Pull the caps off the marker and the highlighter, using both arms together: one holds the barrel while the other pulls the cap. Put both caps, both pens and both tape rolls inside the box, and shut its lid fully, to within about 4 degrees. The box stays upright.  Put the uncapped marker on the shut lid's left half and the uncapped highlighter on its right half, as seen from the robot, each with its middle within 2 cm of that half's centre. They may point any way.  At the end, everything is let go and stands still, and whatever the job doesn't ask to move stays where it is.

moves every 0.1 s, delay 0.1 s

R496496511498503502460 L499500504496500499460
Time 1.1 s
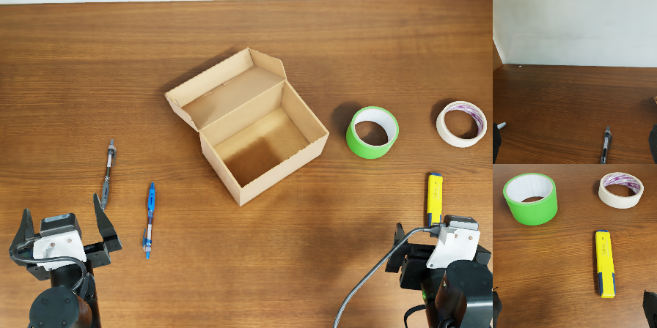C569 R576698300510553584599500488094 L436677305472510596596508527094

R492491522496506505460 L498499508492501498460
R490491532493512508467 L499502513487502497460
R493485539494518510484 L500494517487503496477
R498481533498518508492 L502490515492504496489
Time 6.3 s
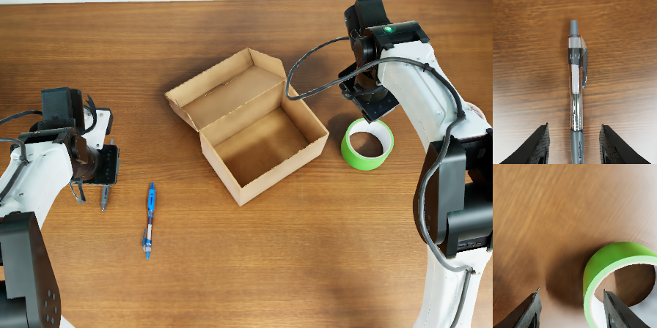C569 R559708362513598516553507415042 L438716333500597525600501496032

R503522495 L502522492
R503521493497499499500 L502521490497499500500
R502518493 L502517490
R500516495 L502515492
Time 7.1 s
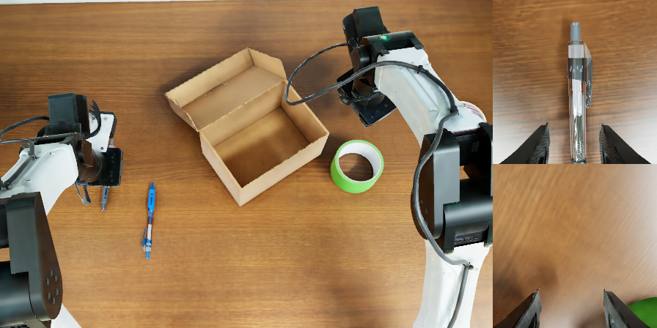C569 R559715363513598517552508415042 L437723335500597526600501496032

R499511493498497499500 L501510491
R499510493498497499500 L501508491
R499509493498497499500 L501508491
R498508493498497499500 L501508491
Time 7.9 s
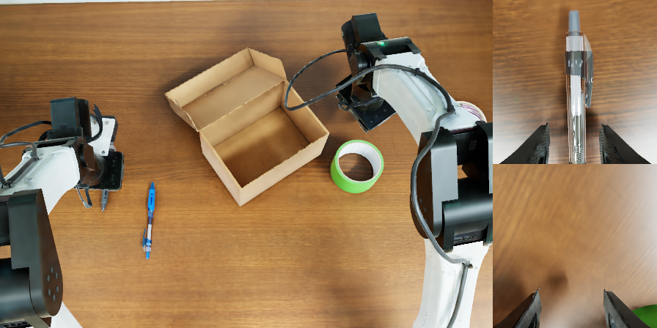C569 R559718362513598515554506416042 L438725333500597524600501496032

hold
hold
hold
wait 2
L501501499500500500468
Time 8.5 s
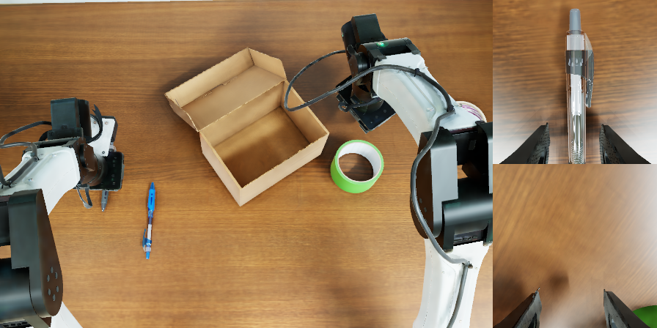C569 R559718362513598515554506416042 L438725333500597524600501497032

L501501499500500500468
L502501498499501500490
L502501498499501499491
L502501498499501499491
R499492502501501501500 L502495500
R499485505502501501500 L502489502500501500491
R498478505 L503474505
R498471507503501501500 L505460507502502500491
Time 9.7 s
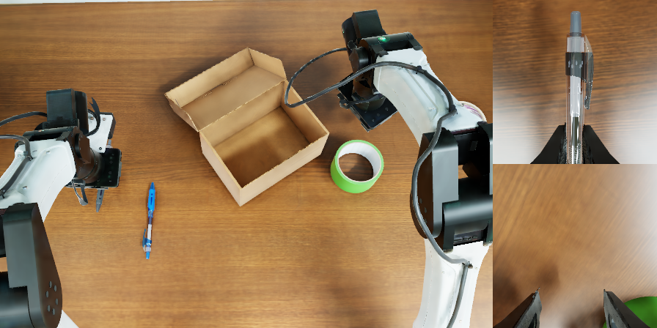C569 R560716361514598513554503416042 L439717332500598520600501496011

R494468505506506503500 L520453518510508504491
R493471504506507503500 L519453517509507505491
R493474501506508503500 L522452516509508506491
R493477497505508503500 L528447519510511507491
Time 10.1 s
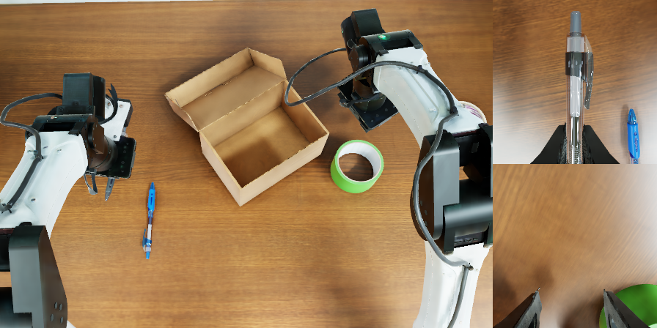C569 R559714359514598511550503413042 L446709334500597523599503488011

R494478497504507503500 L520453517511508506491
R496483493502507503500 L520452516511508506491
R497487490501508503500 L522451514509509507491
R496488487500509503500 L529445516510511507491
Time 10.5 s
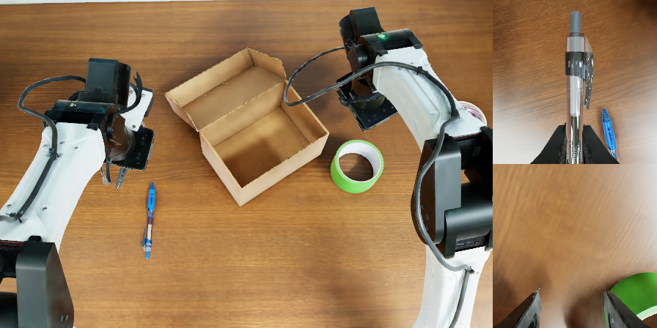C569 R558712359514598512545505411042 L453701336498597525597508478011

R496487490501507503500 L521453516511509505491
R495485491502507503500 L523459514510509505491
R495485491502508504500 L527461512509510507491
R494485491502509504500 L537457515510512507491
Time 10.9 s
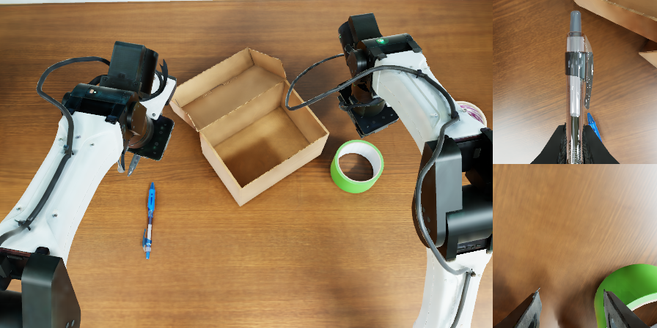C569 R558713355514599509538503408042 L463691339496595530594513469011

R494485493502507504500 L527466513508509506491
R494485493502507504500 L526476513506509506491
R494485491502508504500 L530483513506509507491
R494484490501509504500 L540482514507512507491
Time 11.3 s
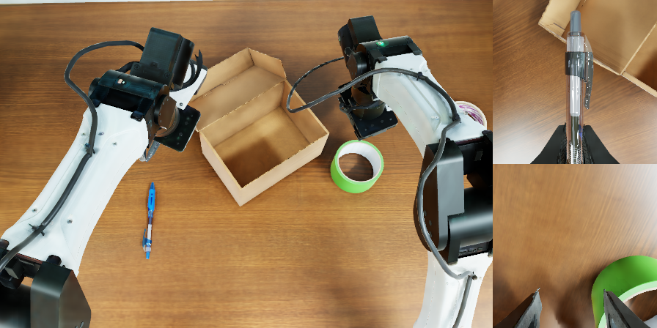C569 R558713353514599509532504405042 L473684342496594535590519460011

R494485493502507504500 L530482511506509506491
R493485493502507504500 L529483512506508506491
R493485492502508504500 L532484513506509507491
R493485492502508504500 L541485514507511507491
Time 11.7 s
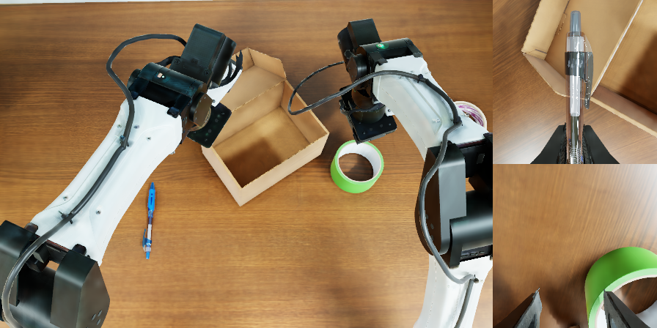C569 R557712351514599507526503404042 L484683344495592538584524452011

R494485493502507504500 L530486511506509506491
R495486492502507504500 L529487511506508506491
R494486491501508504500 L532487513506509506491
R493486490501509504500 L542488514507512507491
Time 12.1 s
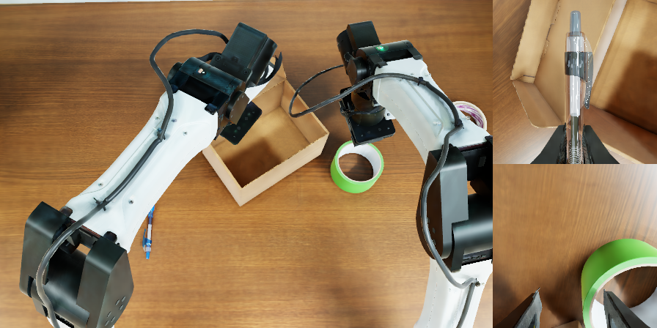C569 R557712350513599506520504402042 L495684347494591541578530445011

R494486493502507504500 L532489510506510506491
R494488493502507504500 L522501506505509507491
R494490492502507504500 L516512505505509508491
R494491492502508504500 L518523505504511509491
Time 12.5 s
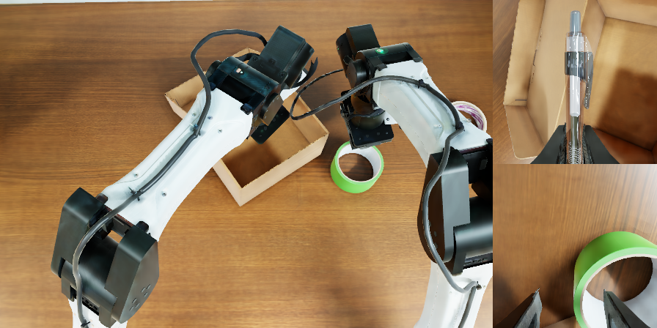C569 R557712347513599505514503401042 L505686350494590544571535439011

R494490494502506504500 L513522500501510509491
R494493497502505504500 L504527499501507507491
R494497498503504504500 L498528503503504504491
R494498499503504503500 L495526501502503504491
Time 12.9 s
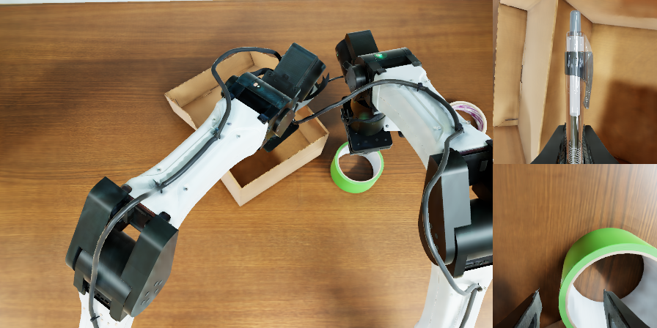C569 R556713345512599503509502400041 L509696350494589546565538434011

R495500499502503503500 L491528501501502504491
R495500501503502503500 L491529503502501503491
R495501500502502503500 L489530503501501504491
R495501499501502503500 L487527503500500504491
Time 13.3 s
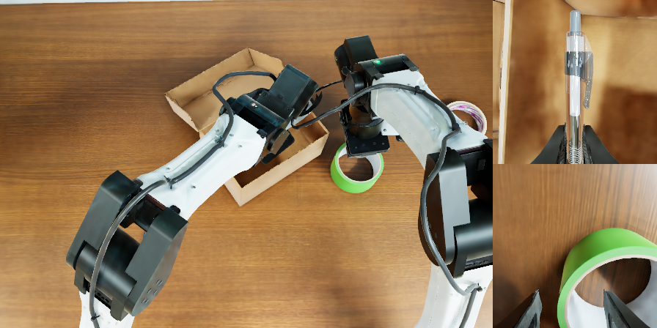C569 R556716345512599504508503400041 L508707350494588547564539434011

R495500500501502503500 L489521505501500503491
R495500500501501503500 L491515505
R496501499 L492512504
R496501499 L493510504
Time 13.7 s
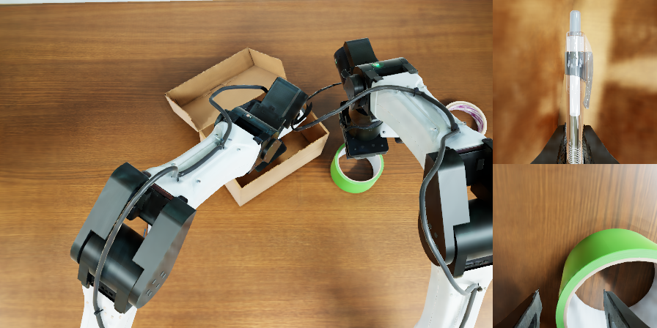C569 R556717345511599505507504400041 L506715350493588546564540434011

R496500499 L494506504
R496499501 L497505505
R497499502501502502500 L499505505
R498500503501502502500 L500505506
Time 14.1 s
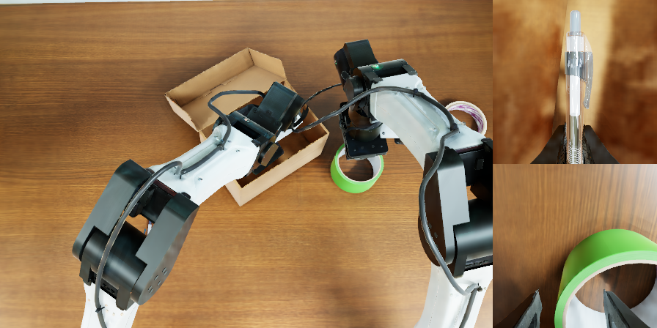C569 R556718345511599505507504400041 L505718350493588546564540434011

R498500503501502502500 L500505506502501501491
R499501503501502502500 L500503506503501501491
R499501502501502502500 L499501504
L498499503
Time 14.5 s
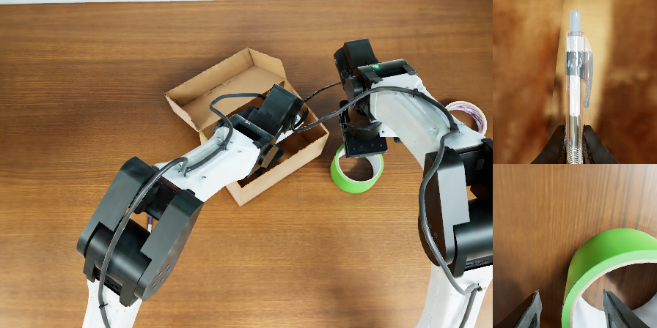C569 R556718346511599507507506400041 L505720351494588547564540434011

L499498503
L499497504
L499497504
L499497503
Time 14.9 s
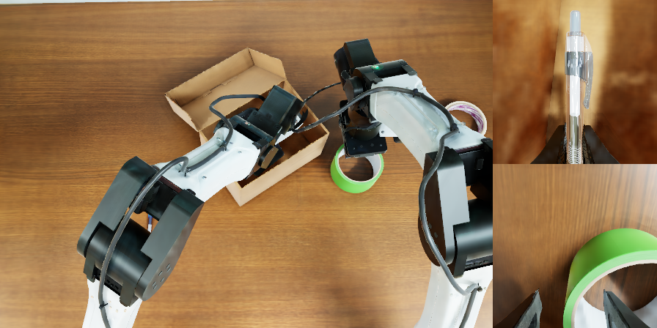C569 R556718346511599507507506400041 L505721351493588547563540434011

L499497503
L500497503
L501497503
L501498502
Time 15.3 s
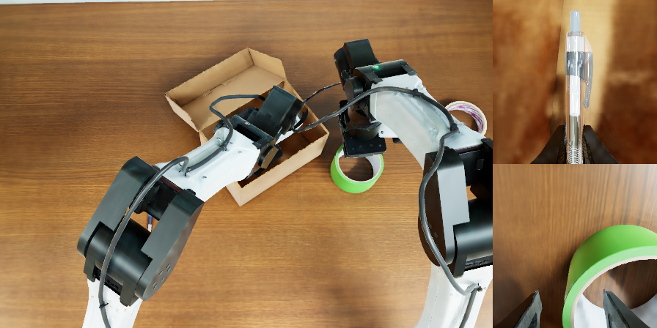C569 R555718346510599507506506400041 L505721351492587548562542434011

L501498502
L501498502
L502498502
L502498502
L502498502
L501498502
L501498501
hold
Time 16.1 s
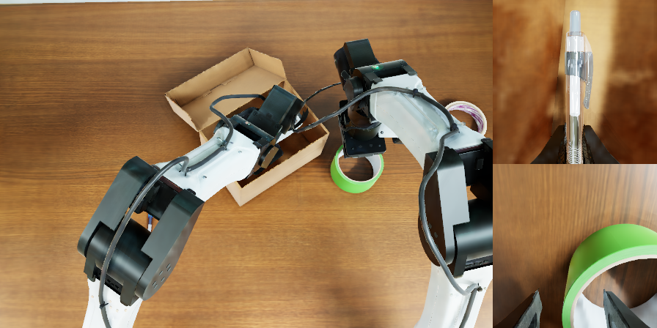C569 R555718346509599507506506400041 L505721351492587548562542434011

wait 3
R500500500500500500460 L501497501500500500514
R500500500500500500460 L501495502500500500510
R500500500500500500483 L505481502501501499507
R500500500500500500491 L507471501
